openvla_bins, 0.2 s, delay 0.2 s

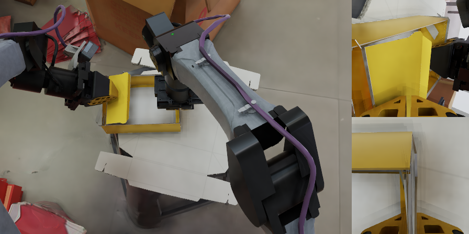R 8 -27 729, 1 35 94, 100 -2 0, 3. L -135 -51 687, 85 15 50, 53 -33 -79, 0. Camera 700, 0 -34 -94

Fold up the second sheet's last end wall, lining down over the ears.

128 128 128 128 128 128 104 121 126 120 127 127 129 0
